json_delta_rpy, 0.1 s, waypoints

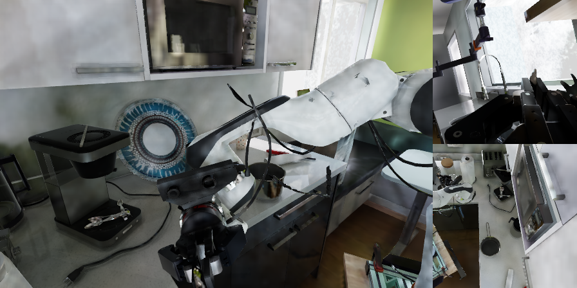R 414 384 328, -47 82 32, 80 55 -24, 10. Camera 323 539 561, 40 -84 -36, -90 -43 0

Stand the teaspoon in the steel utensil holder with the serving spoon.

{"arm": {"position": {"x": -0.3, "y": 14.5, "z": -11.7}, "rotation": {"roll": -1.1, "pitch": -1.1, "yaw": -0.6}, "grip": 0.00}}
